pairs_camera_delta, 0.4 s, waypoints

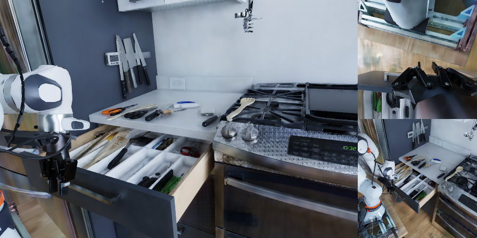R -343 203 623, 2 100 3, -89 0 46, 43. Camera 318, -6 -94 -33

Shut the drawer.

position x=+0 y=+16 z=+19 rotation rx=+1.0 ry=+1.6 rz=-0.1 grip=+1
